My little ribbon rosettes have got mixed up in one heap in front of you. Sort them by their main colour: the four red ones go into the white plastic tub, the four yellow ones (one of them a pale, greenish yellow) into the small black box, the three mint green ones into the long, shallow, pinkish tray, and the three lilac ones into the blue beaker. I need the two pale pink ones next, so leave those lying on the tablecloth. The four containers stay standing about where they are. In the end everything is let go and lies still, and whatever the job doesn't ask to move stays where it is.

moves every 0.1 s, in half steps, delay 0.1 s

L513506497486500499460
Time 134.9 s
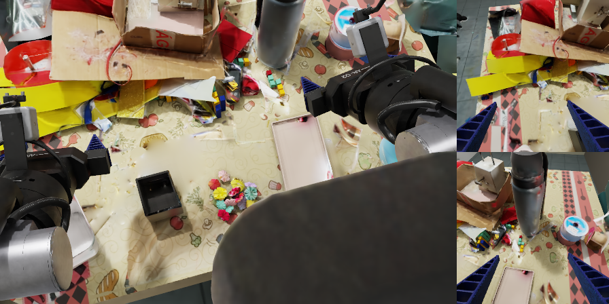C569 R541664349467560573591500541104e577659250 L434668319490562578599501512103e451659217

L526510494474500496460
L561516493450500493460e457470615
L583526486430496490460e306376648
L603526489428496492472
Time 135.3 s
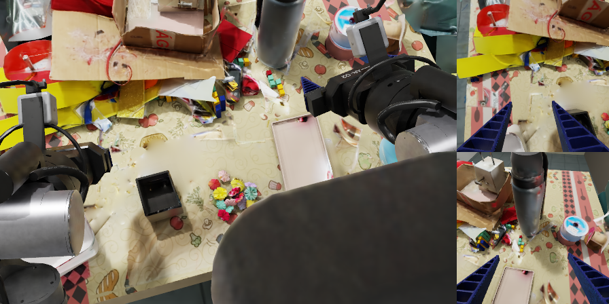C569 R541664349467560573591500541104e577659250 L447671318496582557599496513044e442651234

L603552464413488494488e368300675
L605562454415476497500e466342665
L597554463432468503500e544402631
L601546482463472502500
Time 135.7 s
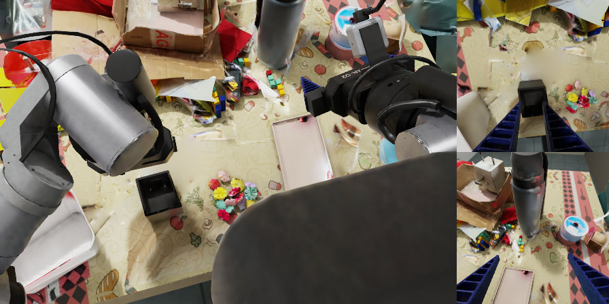C569 R541664349467560573591500541104e577659250 L473682312498600508596499528032e432630260

L613550481479472495500
L599552480486470497500
L588550483492472498500e554506516
L558542489498482500500e526494514
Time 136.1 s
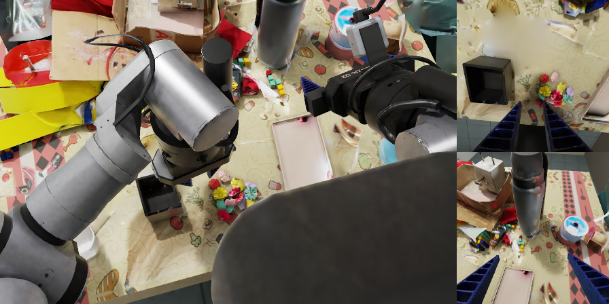C569 R541664349467560573591500541104e577659250 L492691308501600499589500546032e444630267

L530534497500490502500
L511518498
L504506499
hold
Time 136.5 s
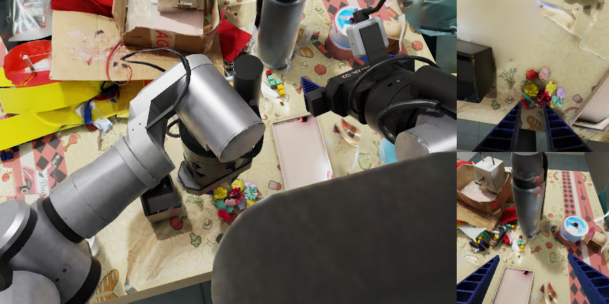C569 R541664349467560573591500541104e577659250 L496695308500600499587501550032e447631268

hold
L498526498500486500500
L499552494500470500500
L498554489498480500500
L501540494e491494502
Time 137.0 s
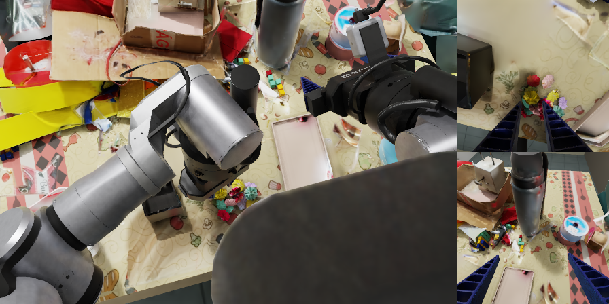C569 R541664349467560573591500541104e577659250 L495703307500600499579500561032e447632266

L500524498e490482510
L493514503
L498506502500500500467
L498502500500500500467
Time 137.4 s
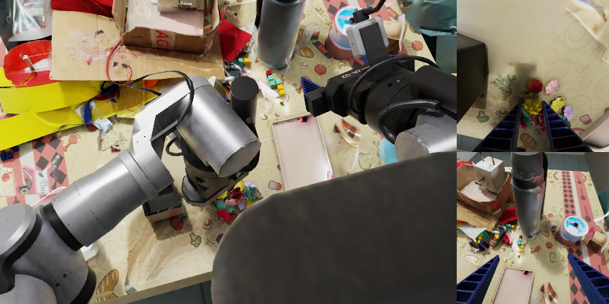C569 R541664349467560573591500541104e577659250 L495706307500600499579500561019e446632267

L500500500500500500481
L500500500500500500483
L500500500500500500483
L500500500500500500483
L500482500
L500464500
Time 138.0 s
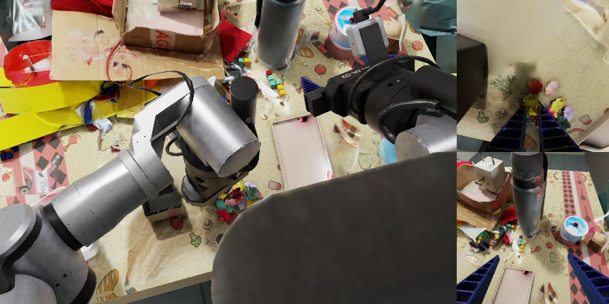C569 R541664349467560573591500541104e577659250 L495705306500600499579501561017e445630267

L499440504
L500428502e480452524
L501454504e485460519
L498486508
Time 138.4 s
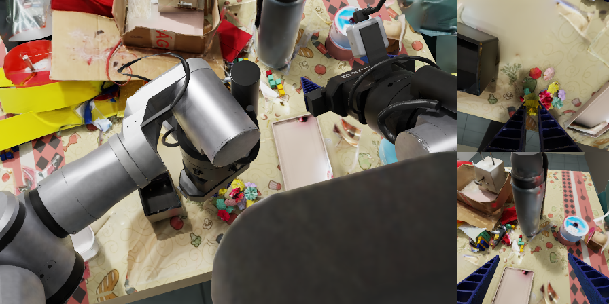C569 R541664349467560573591500541104e577659250 L495694307500600499579500561017e443626269

hold
hold
hold
L484494496
L469490493
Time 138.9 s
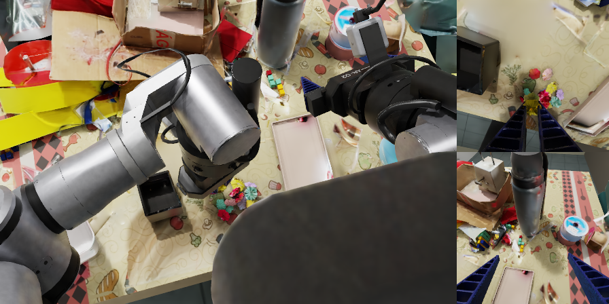C569 R541664349467560573591500541104e577659250 L494694307500600499579500561017e440624269

L434482485
L409478475e414468472
L405486476e413464466
L414494480
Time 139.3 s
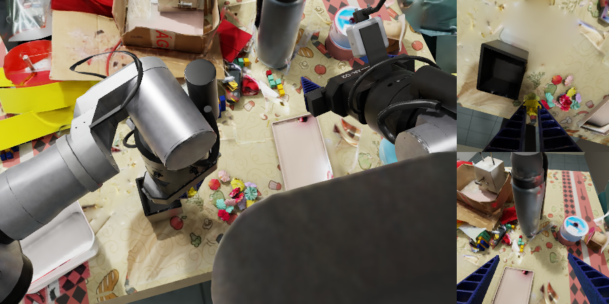C569 R541664349467560573591500541104e577659250 L478690303500600499579500561017e429621265

L444516483
L465532490
L487534493
L493528496e497498497
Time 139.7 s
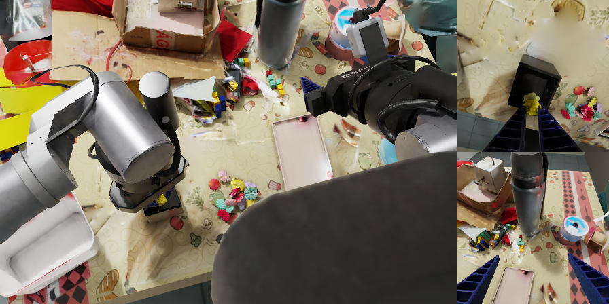C569 R541664349467560573591500541104e577659250 L470695301500600499579500561017e422620260

L500516498e500494502
L496504501
hold
hold
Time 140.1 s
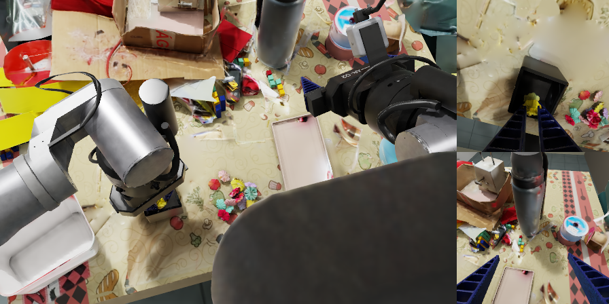C569 R541664349467560573591500541104e577659250 L470697301500600499579500561017e421619260

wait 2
L500498500500500500514
L500498500500500500507
L500482500500500500505
L500466500
L522462513502522500500
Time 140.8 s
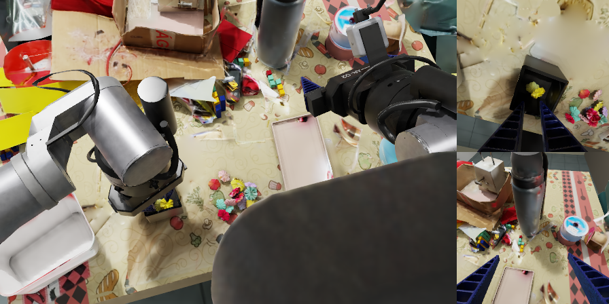C569 R541664349467560573591500541104e577659250 L470694301500600499579500561024e423618262

L542468522502542500500
L569488532500562500500
L579504539500576500500e577484557
L580518537500572500500e581488549
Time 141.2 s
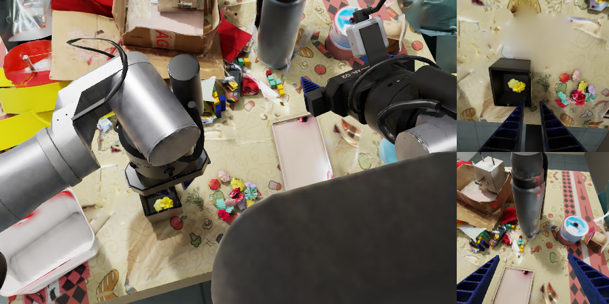C569 R541664349467560573591500541104e577659250 L482690307501600499598499521024e431616268

L568526536500564502500
L544530522500542502500
L526526514502522502500
L507516506500508502500
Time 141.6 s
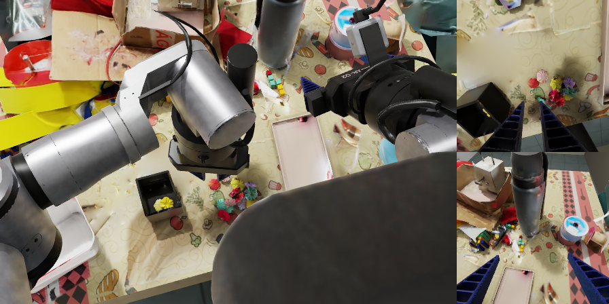C569 R541664349467560573591500541104e577659250 L492696312499600500599501488024e443615275

L504506501
hold
hold
hold
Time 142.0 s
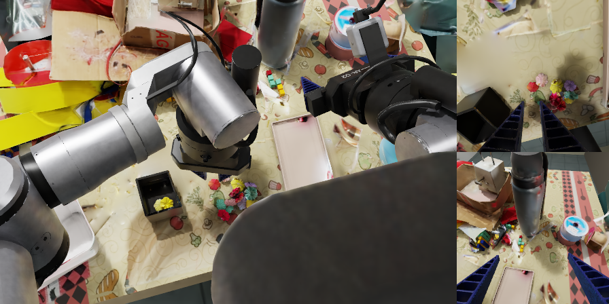C569 R541664349467560573591500541104e577659250 L492696312499600499599501488024e445616275

L502526498
L504552499
L499554496
L497540497
L498526500
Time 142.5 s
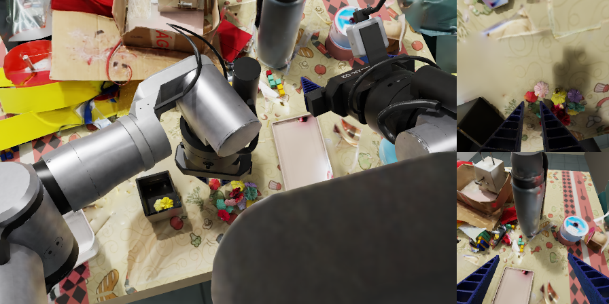C569 R541664349467560573591500541104e577659250 L493705313499600500599501487024e446619274

L499518496
L498508498500500500475
L498504498500500500475
L500502498500500500485
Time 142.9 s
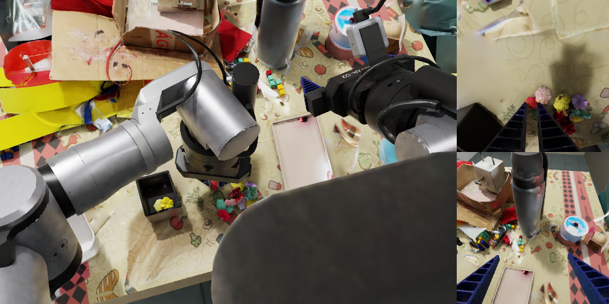C569 R541664349467560573591500541104e577659250 L493707312499600499599500487015e447620274

L498502498500500500485
L498502500500500500485
L498484500
L498466500
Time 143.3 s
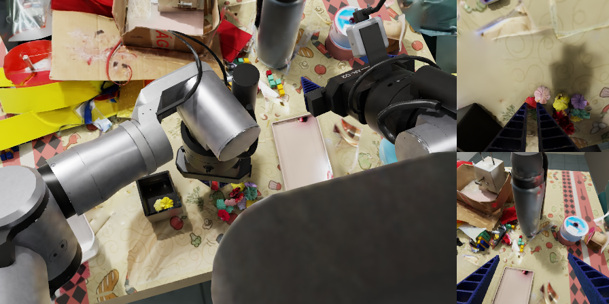C569 R541664349467560573591500541104e577659250 L493706312499600499599501487015e446619274

L502436502
L502418502
L503446505
L501482504
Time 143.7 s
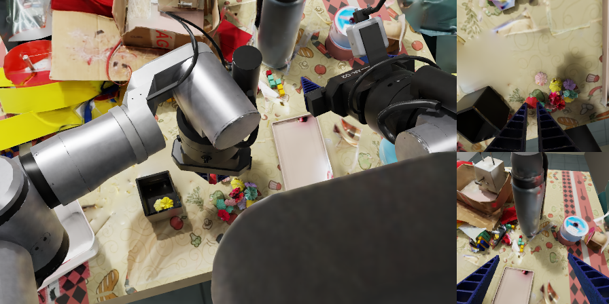C569 R541664349467560573591500541104e577659250 L493694312500600500599500487015e444615275

hold
hold
L484490507
L468482513
L435462524
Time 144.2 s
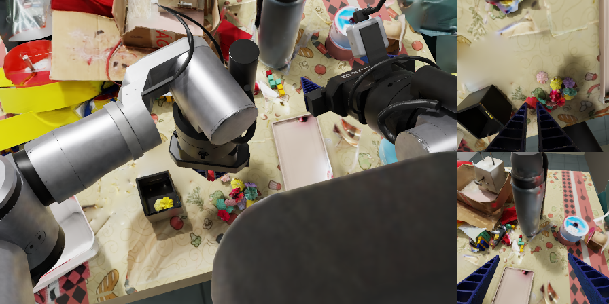C569 R541664349467560573591500541104e577659250 L490693313499600499599500487015e441613274

L411450529
L392442523
L391442510
L389446491
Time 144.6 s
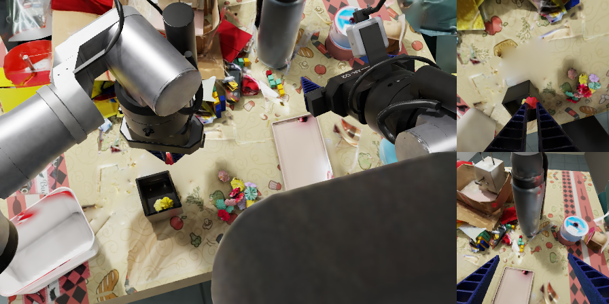C569 R541664349467560573591500541104e577659250 L469682317499600499599501487015e429607270

L393450473
L397460448
L403468433
L413486414
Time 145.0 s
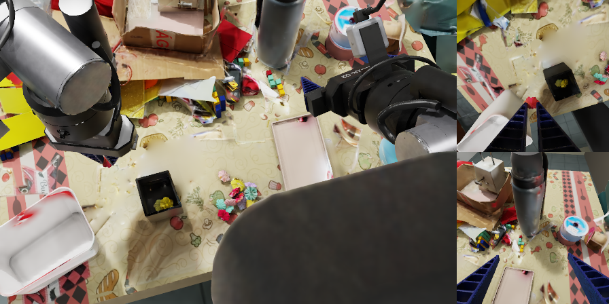C569 R541664349467560573591500541104e577659250 L447673308499600499599501488015e413600257

L423498406
L438530402
L448554406
L469582431
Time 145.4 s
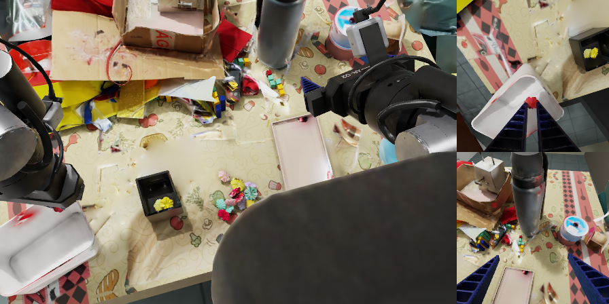C569 R541664349467560573591500541104e577659250 L433678290499600500599501488015e401598241

L483598459
L497590479
L500576490
L503552497
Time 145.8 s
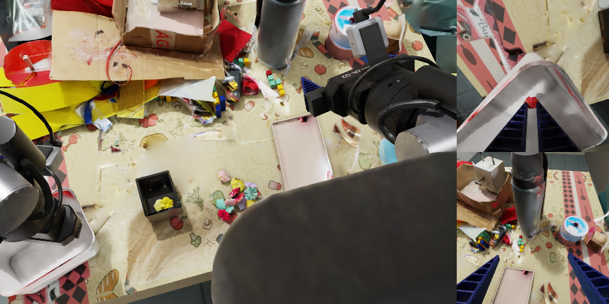C569 R541664349467560573591500541104e577659250 L430697285499600500599501487015e399603235

L501534496
L500516500
L500506498
hold
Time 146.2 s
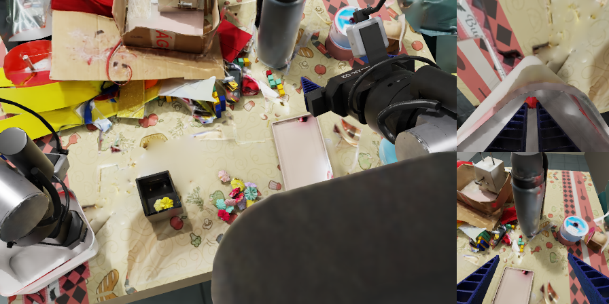C569 R541664349467560573591500541104e577659250 L430700285499600500599501487015e400606236

hold
L502500500500500500514
L502500500500500500507
L502480500
L502460500
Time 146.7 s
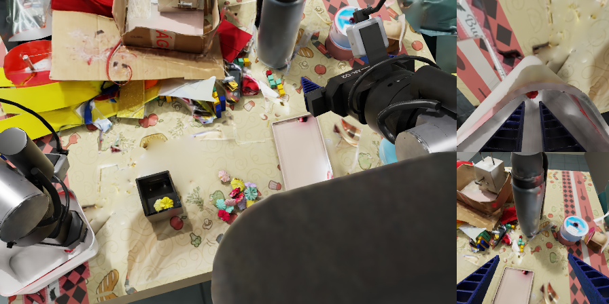C569 R541664349467560573591500541104e577659250 L431699284500600499599500487022e400604236

L508418508502502500500
L517390508
L541384518502506500500
L563392519502508500500
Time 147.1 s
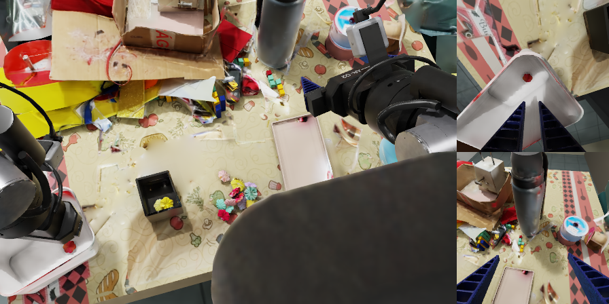C569 R541664349467560573591500541104e577659250 L434680285499600498599500486021e400598238

L597426526502512498509
L613456528502516500509
L624492524502516500506
L621516526502516500500
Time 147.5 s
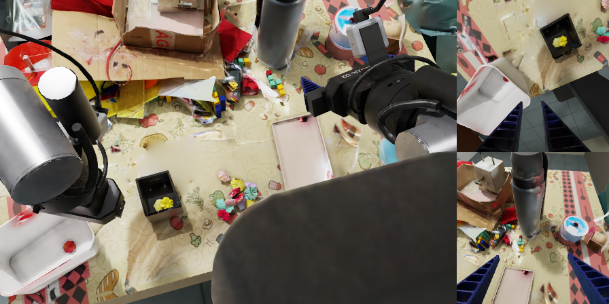C569 R541664349467560573591500541104e577659250 L457670290500600500597500478029e408599252

L616540522500514500500
L612550523500512500500
L606562520498512500500
L604568522500512500500
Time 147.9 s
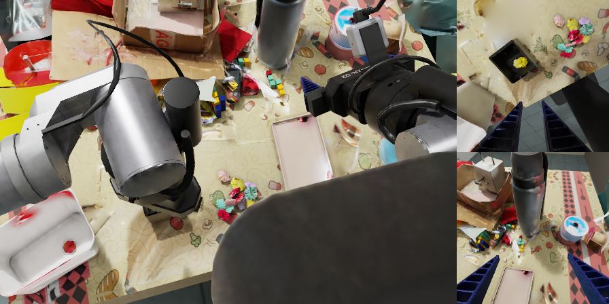C569 R541664349467560573591500541104e577659250 L480680294500600500595500468030e424607267

L588570518500510502500e583528542
L575568515500508502500e575524530
L544554512
L523538505
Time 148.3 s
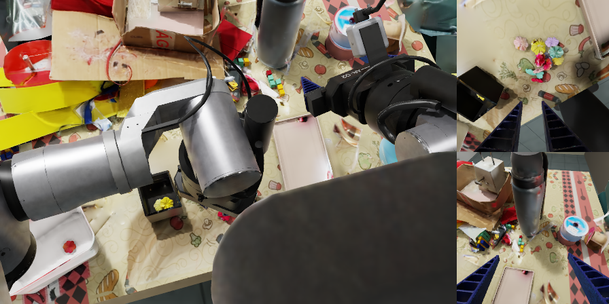C569 R541664349467560573591500541104e577659250 L496693297500600500593500462030e438614273

L506520501
L502506500
hold
hold
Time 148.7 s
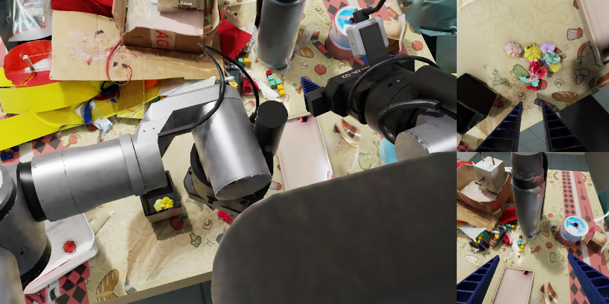C569 R541664349467560573591500541104e577659250 L497696298499600500593501462030e441616273

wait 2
L502524500
L502548500
L499550496
L498538498
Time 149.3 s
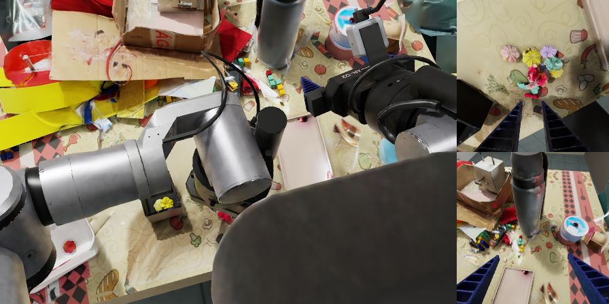C569 R541664349467560573591500541104e577659250 L497703298499600500593501462030e442618273

L498522498
L498514498
L500508500500502500470
L500504498500502500470
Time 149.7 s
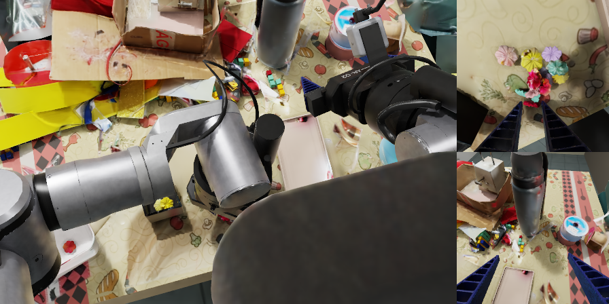C569 R541664349467560573591500541104e577659250 L497706298499600500592501462019e442620272

L500502498500500500481
L500500498500500500482
L498500500500500500482
L498482500
L498466500
L501440504
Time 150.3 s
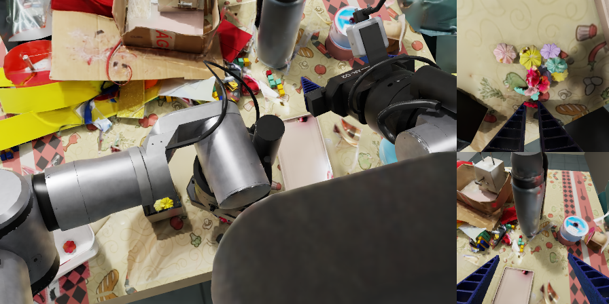C569 R541664349467560573591500541104e577659250 L497703297499600499592500461018e442618273

L501426504
L501450506
L499482504
hold
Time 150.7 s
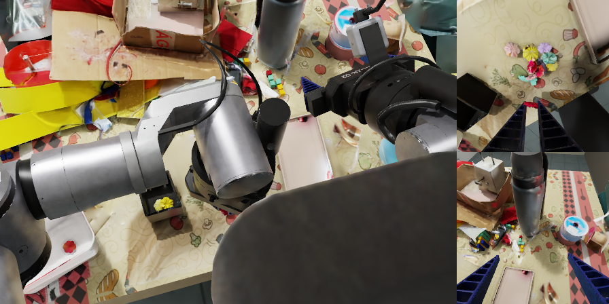C569 R541664349467560573591500541104e577659250 L497694298500600500592500461018e440614274

hold
hold
L484488509500496500490
L471476518
L441460536500492500490
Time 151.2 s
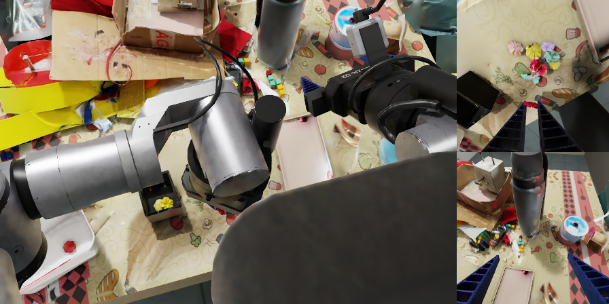C569 R541664349467560573591500541104e577659250 L494692299500600500593500463018e437612273

L417450547500488500490
L397446548502482500490
L393446539502482500490
L386448523500482500490
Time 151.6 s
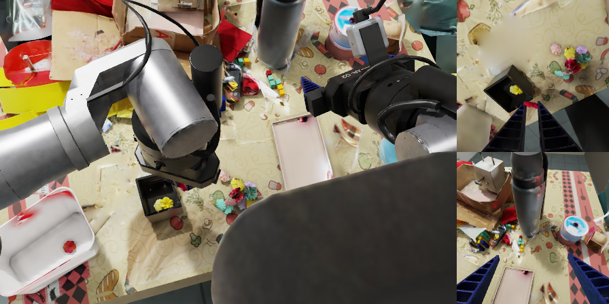C569 R541664349467560573591500541104e577659250 L475682307499600499596500473018e426606269

L385450511500480500490
L382458485500478500490
L387466464500480500490
L395484441500480500490
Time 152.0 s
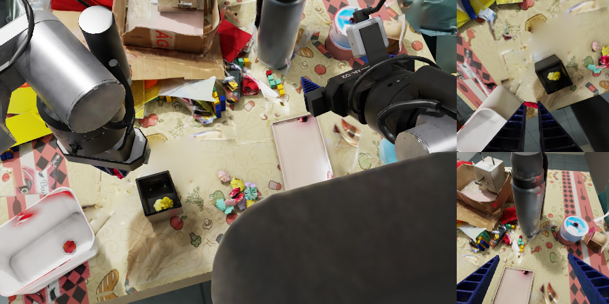C569 R541664349467560573591500541104e577659250 L451673305500600499599500487018e412599257

L402498424500480500490
L419530414500484500490
L435556415500486500490
L461586438498492500490
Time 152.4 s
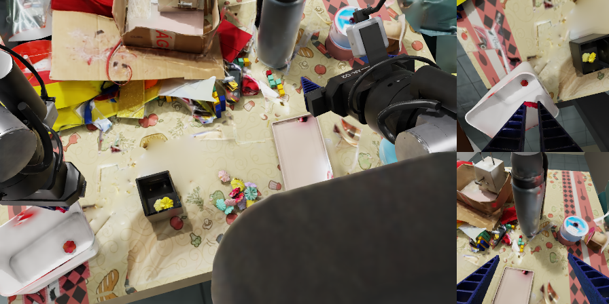C569 R541664349467560573591500541104e577659250 L433677290500600500600500500018e401596241

L478602460498496500490
L496594481
L500578490
L502552498
